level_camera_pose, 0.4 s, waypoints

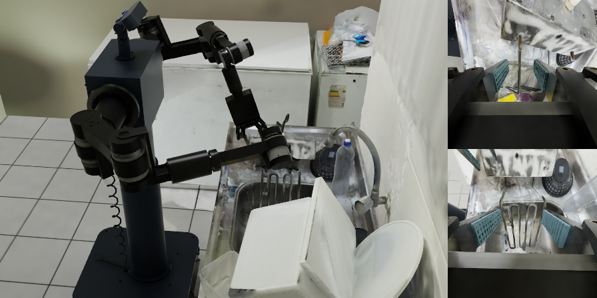R 180 1012 1360, 16 78 60, 98 -5 -19, 68. L 116 1027 1532, 33 94 -5, 94 -32 13, 44. Camera 1166, 0 56 83, 100 0 0
R545753590516578560598495481068 L529757633533594495594468513044

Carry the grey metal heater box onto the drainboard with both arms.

R541760603506576565600501490069 L530762630533594496593467514046
